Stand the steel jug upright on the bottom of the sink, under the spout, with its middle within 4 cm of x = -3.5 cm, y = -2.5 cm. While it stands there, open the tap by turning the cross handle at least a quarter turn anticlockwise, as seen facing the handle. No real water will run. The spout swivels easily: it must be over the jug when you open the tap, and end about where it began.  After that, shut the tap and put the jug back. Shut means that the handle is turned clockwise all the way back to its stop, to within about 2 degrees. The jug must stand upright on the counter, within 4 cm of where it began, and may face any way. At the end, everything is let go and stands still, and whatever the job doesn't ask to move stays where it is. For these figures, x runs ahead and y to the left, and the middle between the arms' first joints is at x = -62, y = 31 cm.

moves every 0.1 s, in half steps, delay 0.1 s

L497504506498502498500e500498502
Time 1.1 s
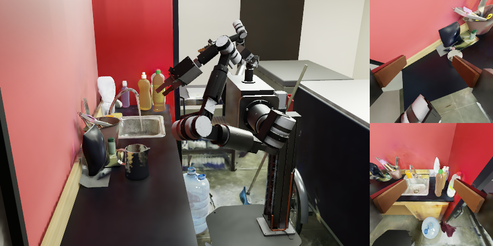C520 R520594834407536489488501599075e602619906 L474595585422562494525539589075e510615544

L488516523493506489500e500494504
L478534542486510480500e501486508
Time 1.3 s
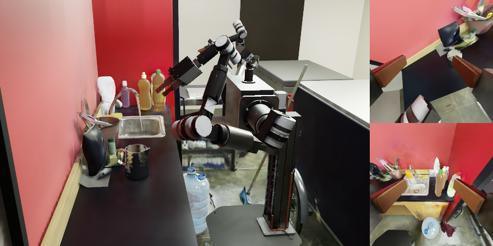C520 R520594834407536489488501599075e602619906 L473596586423564494527540588075e510614544

L470552557483514472500e501482512
L467568567482516464500e500478516
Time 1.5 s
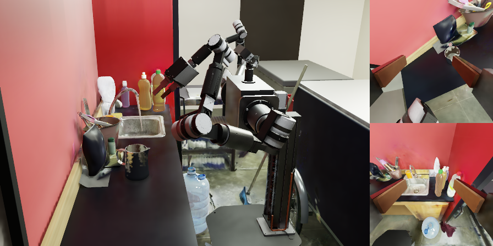C520 R520594834407536489488501599075e602619906 L471600590427568494532542585075e510613545

L467584569484516458500e500474520
L467598567487516452500e500474522
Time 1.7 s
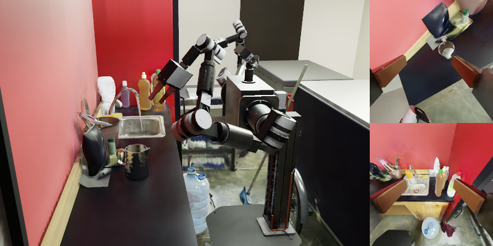C520 R520594834407536489488501599075e602619906 L466610600440580494547541578075e509610547

L474604560491512453500e500472524
L477606552495506453500e499472526
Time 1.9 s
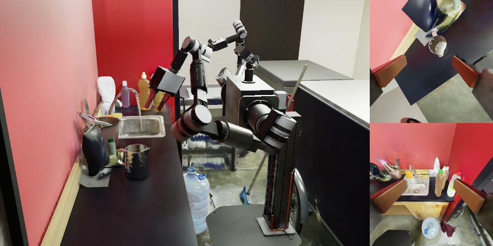C520 R520594834407536489488501599075e602619906 L463621607455589493558535574075e509607550

L480602540501500456500e499472526
L481592532504494460500e499474526
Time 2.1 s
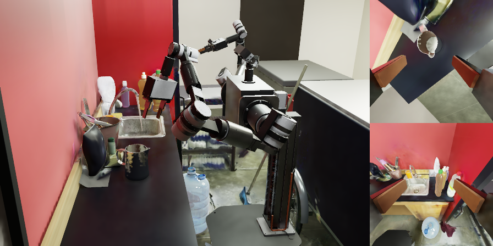C520 R520594834407536489488501599075e602619906 L461633613472596493565524572075e509604553

L480578522505492466500e497478526
L478566516509490473500e498482522
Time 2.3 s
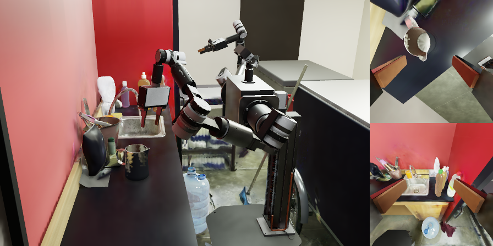C520 R520594834407536489488501599075e602619906 L459640616483598494566516573075e509602555

L481550508508490481500e500486516
L483536504505492488500e499490512
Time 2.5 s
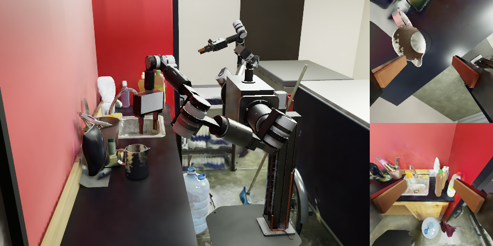C520 R520594834407536489488501599075e602619906 L456649618496600498564504577075e509600557

L490518501503494494500e499494508
L496506500e500498502
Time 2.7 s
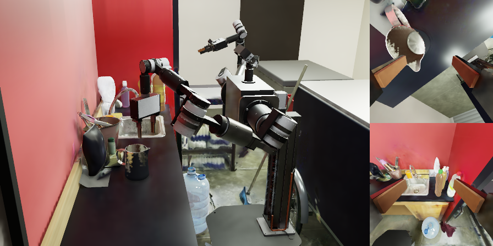C520 R520594834407536489488501599075e602619906 L455653618499600499562501579075e509599559

hold
hold
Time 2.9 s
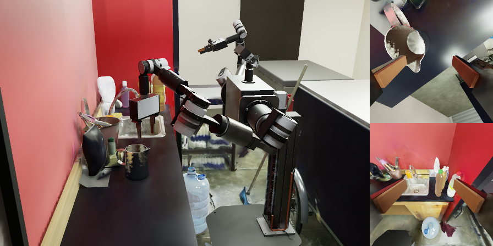C520 R520594834407536489488501599075e602619906 L454653618500600500561500579075e509599559

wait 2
L488526497500502500460
L475550493502502500460
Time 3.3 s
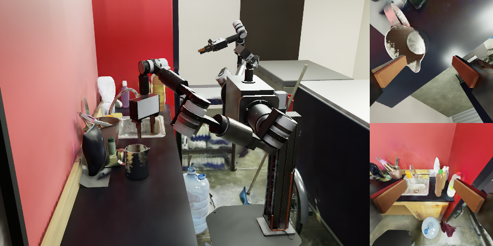C520 R520594834407536489488501599075e602619906 L454653618500600500561500579075e509599559

L479564492502500500475
L486568495500500500489
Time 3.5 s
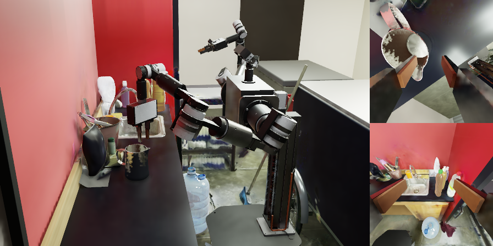C520 R520594834407536489488501599075e602619906 L451660618500600501562500579036e507603558

L494552497500500498495
L500532498
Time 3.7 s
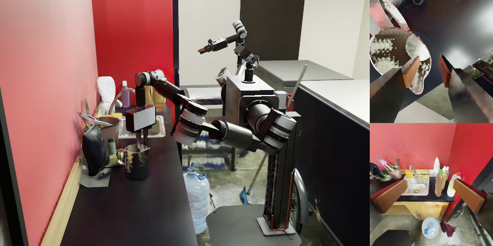C520 R520594834407536489488501599075e602619906 L450667617500600501562500578031e506607557

L500520498
L500514500
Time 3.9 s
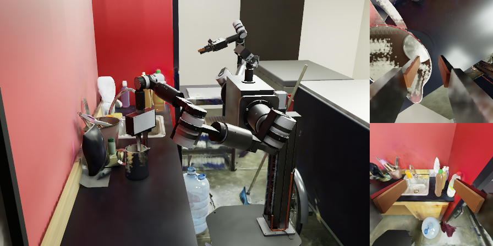C520 R520594834407536489488501599075e602619906 L450669617500600501562499578030e506608556

L500506500498500500471
L500502500498500500471
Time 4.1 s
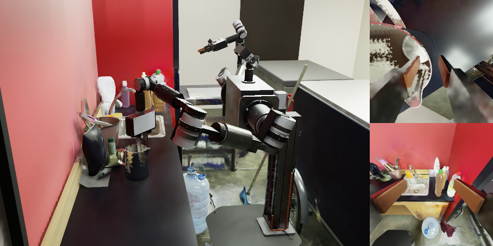C520 R520594834407536489488501599075e602619906 L450671617500600501562499578019e506609556

L500500500500500500492
hold
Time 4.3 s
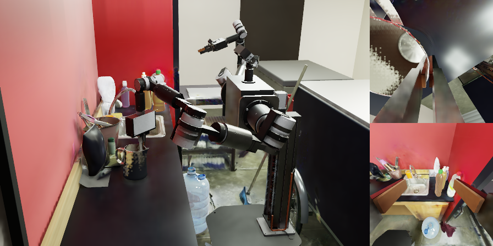C520 R520594834407536489488501599075e602619906 L450671617500600500562500578003e506609556

hold
hold
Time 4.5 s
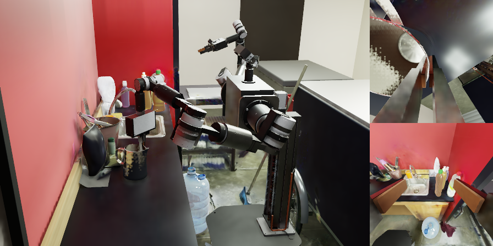C520 R520594834407536489488501599075e602619906 L450671617500600500562500578003e506609556

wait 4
L506484503500510500498
L510468503500520500498
L514478503500536500498
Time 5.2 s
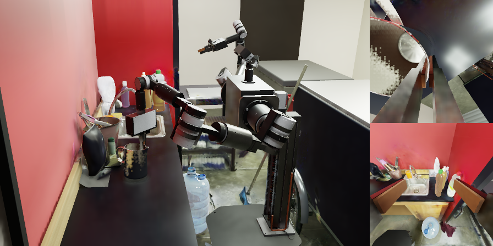C520 R520594834407536489488501599075e602619906 L450670617501600500565500576003e506608556

L519494506500552500498
L522500504500556500498
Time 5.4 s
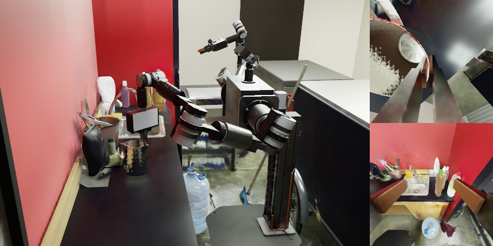C520 R520594834407536489488501599075e602619906 L452667618500600500574500567003e506607556

L520500502500556500498
L516500502502556500498
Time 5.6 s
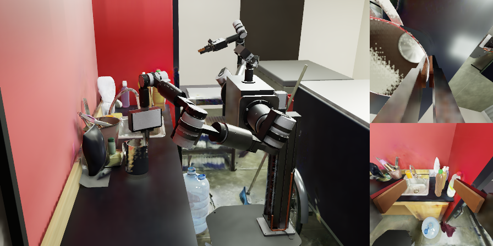C520 R520594834407536489488501599075e602619906 L455667618501600500590500544003e506609555

L514500501502554500498
L512500501500554500498
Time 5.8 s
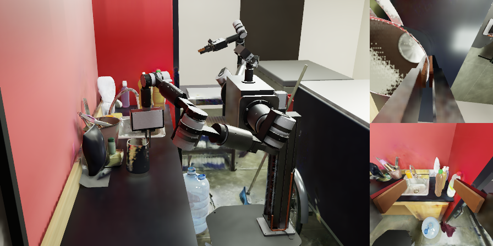C520 R520594834407536489488501599075e602619906 L457667618500600501597499523003e506610554

L510500501500556500498
L506502501500556500498
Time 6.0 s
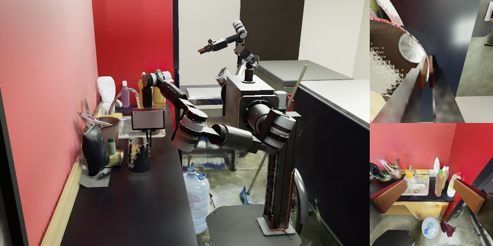C520 R520594834407536489488501599075e602619906 L458667618501600500600499507003e506611553

L504502500500554500498
L504500502500554500498
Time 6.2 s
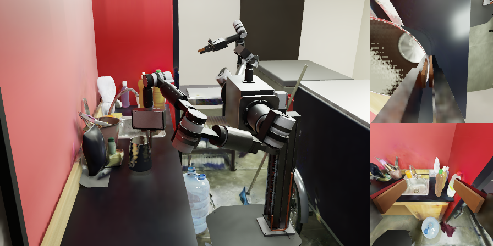C520 R520594834407536489488501599075e602619906 L459667618501600500598499480003e506613553

L502500502500556500498
L498502502500556500498
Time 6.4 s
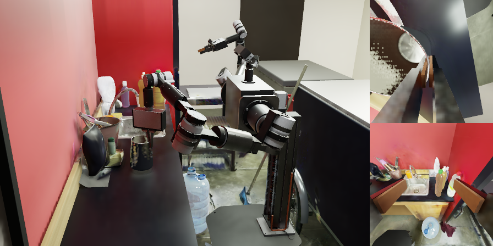C520 R520594834407536489488501599075e602619906 L459667619501600500593499464003e505613553

L496504504500556500498
L498510504500532500498
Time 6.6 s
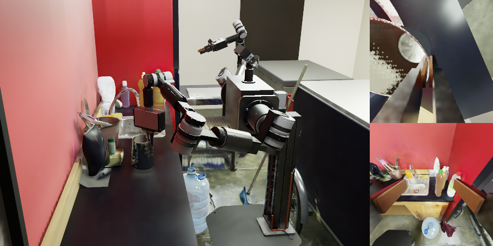C520 R520594834407536489488501599075e602619906 L459667619501600500580500440003e505615554

L500518502500508500498
L500518500
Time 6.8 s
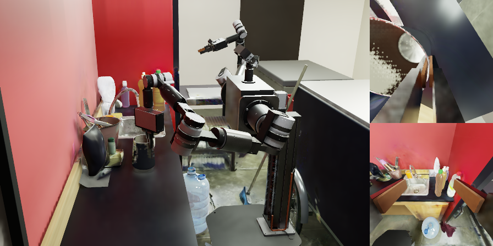C520 R520594834407536489488501599075e602619906 L458668619501600500575500434003e504616554

L500514500
L500508500500500500526
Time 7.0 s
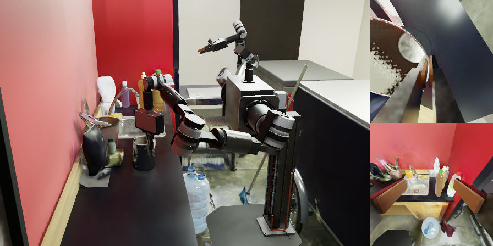C520 R520594834407536489488501599075e602619906 L458670619501600500574500433003e504617554

L500502500500500500526
L500500500500500500511
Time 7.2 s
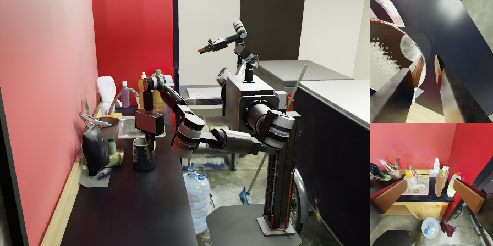C520 R520594834407536489488501599075e602619906 L458671619500600500574500433017e504618553

hold
hold
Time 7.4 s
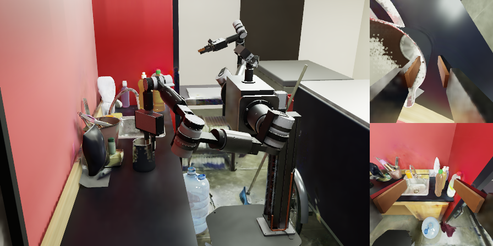C520 R520594834407536489488501599075e602619906 L458671619500600500574500433028e504617554

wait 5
L500470500
L500438500
L512422483
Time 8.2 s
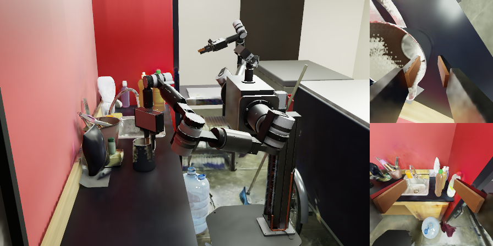C520 R520594834407536489488501599075e602619906 L459668619501600500574499433028e504616554

L524416466
L538434446
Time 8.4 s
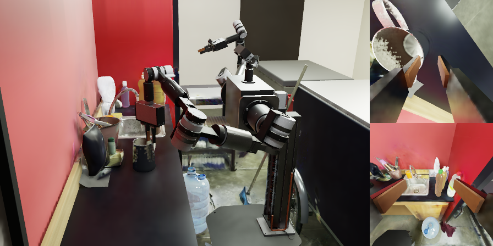C520 R520594834407536489488501599075e602619906 L461658617501600500574499433028e506611553

L552452429
L554460423
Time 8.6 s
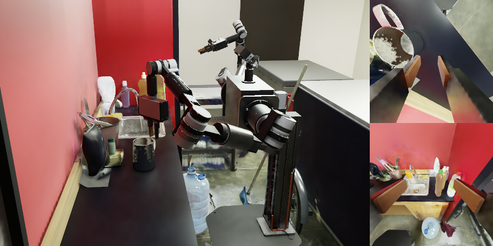C520 R520594834407536489488501599075e602619906 L465651610501600500574499433028e510608548

L554460423
L554460423
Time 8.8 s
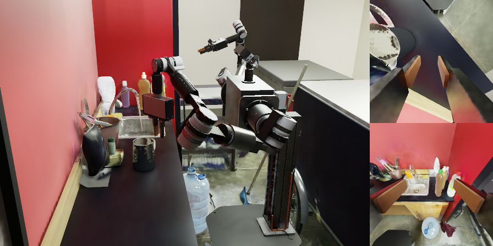C520 R520594834407536489488501599075e602619906 L472647601501600500574499433028e515608541

L554460423
L547464434
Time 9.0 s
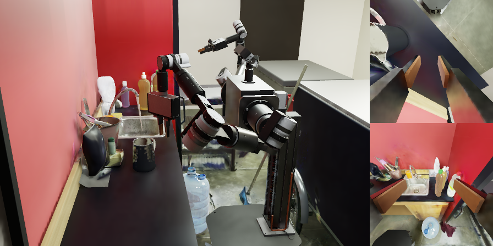C520 R520594834407536489488501599075e602619906 L478643593501600500574499433028e521607535

L540470444
L521484472
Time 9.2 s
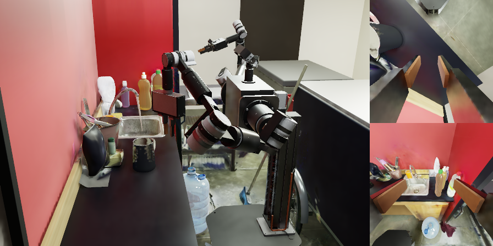C520 R520594834407536489488501599075e602619906 L481640588501600500574499433028e524607531

L503496494
hold
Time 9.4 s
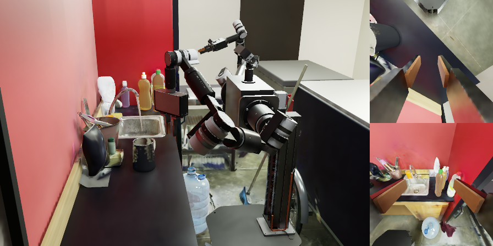C520 R520594834407536489488501599075e602619906 L484638584501600500574500433028e527607528

hold
R498498500e500496498
R494490497e503486494
R490478495504502500500e507470489
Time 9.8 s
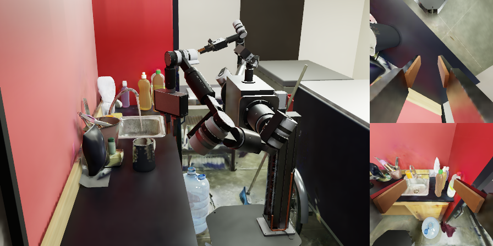C520 R519594833407536489488501599075e602619906 L484638584501600500574500433028e527607528

R483468490506504501500e508452483
R475460485508504499500e504438476
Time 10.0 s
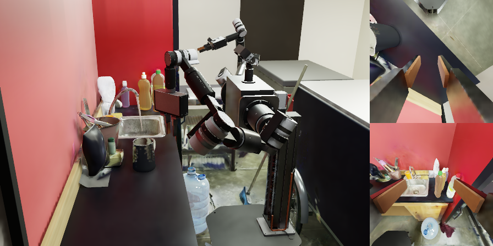C520 R519592833407536490489500599075e602616905 L484638584501600500574500433028e527607528

R468454481510504499500e501424470
R457446469512504499500e496412463
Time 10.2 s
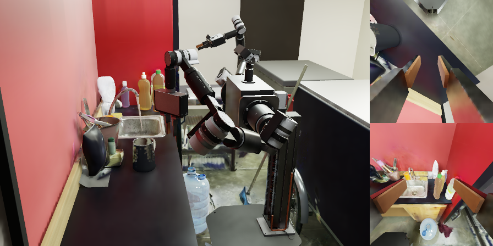C520 R515586831407536493491496599075e603607902 L484638584501600500574500433028e527607528

R448444458514502499500e484402456
R435444447516500500500e471396449
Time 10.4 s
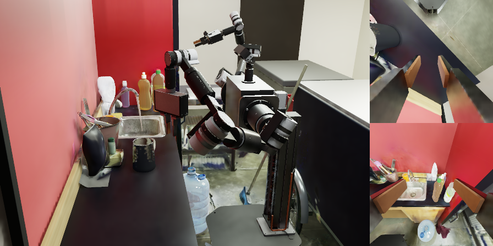C520 R510580827407536495492492599075e602597897 L484638584501600500574500433028e527607528

R423446432518498498500e458388439
R412452415521494496500e439386429
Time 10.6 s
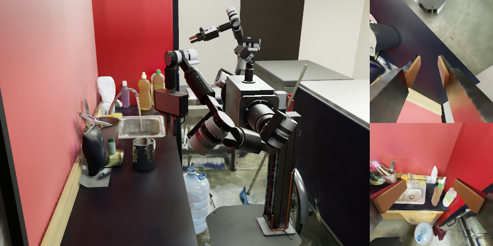C520 R503573821407536497492485599075e598586891 L484638584501600500574500433028e527607528

R398462397523490496500e420388419
R390478380523486496500e400396413
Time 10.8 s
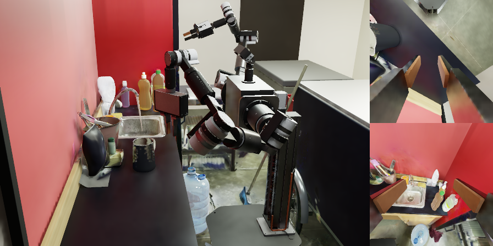C520 R493568811407537498488478597075e591574883 L484638584501600500574500433028e527607528

R382496359523484494500e380404401
R378516341523480490500e362418393
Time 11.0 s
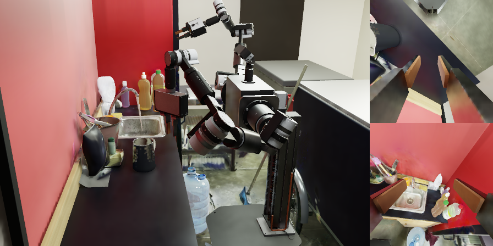C520 R480565797408538496483470594075e580563874 L484638584501600500574500433028e527607528

R381540327519474488500e351440390
R385564313517472488500e341462385
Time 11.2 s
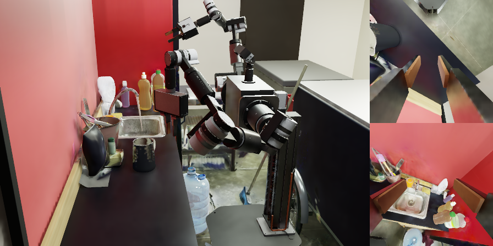C520 R467567779410542491474463589075e564555862 L484638584501600500574500433028e527607528

R396588304515470488500e333484380
R410610298510466485500e334510378
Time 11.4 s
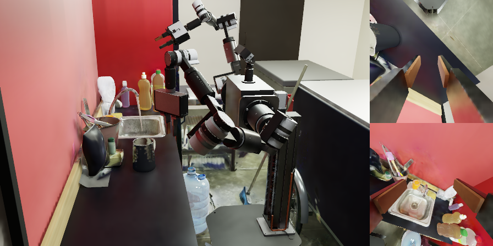C520 R455575758413546484463459583075e547551849 L484638584501600500574500433028e527607528

R430624300506466483500e341534381
R450634302504468480500e348554380
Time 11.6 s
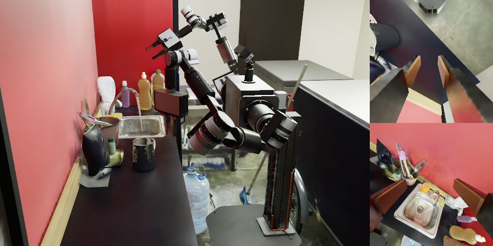C520 R446586736418552474450459576075e530553836 L484638584501600500574500433028e527607528

R470646304500468478500e356574379
R489648312496468477500e373588388
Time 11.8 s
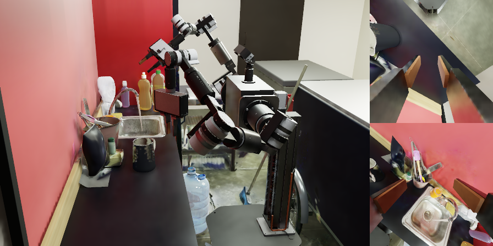C520 R442597720424556467441461571075e517557826 L484638584501600500574500433028e527607528

R508640326494470479500e392598394
R524634342492474479500e408604402
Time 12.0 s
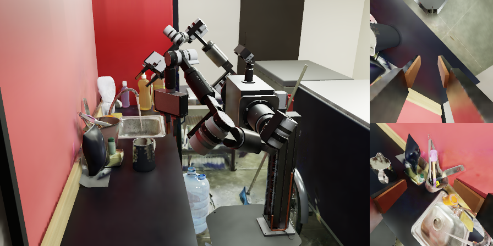C520 R441616694436562456428469562075e501569811 L484638584501600500574500433028e527607528

R537624357490478477500e427606410
R543610372490480479500e442602420
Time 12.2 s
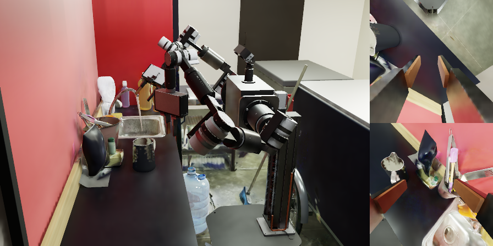C520 R443627681443565449422475557075e493578803 L484638584501600500574500433028e527607528

R546596384490482481500e455598427
R546582402490486481500e468588438
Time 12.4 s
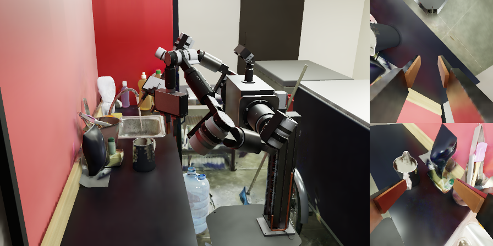C520 R447639667452567443416484552075e486589794 L484638584501600500574500433028e527607528

R544566422490488483500e479572452
R536550439493490487500e486560462
